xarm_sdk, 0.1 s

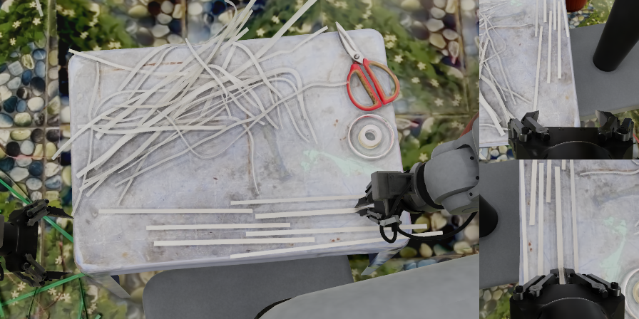R 230 -225 26, 5 29 -95, 99 -16 0, 8. L 266 277 142, -9 -46 -88, -98 20 0, 87. Camera 122 24 1121, 22 -5 -97, -22 -98 0
right.set_servo_cartesian([230.1, -224.6, 25.5, -180.0, -17.3, 80.8])
right.set_gripper_position(73)
left.set_servo_cartesian([266.1, 277.4, 142.0, 179.9, -27.9, -101.4])
left.set_gripper_position(842)

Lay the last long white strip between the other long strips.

right.set_servo_cartesian([229.6, -225.7, 16.4, -180.1, -17.4, 80.8])
right.set_gripper_position(0)
left.set_servo_cartesian([265.9, 277.5, 141.8, 180.0, -27.9, -101.4])
left.set_gripper_position(847)
